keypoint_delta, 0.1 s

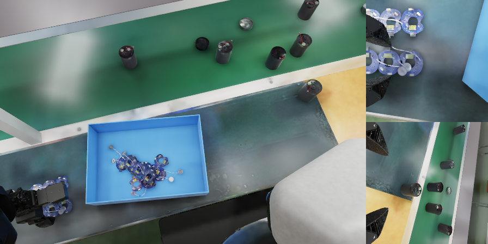R 565 747 279, -48 59 65, 81 2 58, 92. L -441 954 31, 2 100 -2, 32 -3 -95, 53. Camera 966, 0 94 34, 100 0 0

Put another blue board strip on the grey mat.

L500501500503499489496500511
